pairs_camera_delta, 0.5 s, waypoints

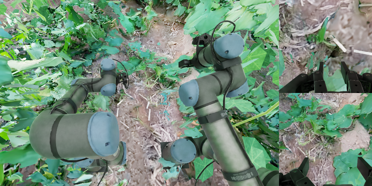R 260 -137 737, -5 2 100, 100 -4 5, 88. L -174 -16 1033, -1 44 90, 15 89 -44, 35. Camera 1038, 1 -49 -87

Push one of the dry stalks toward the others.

L: position x=-10 y=+41 z=+68 rotation rx=-5.6 ry=+3.1 rz=+34.2 grip=-1
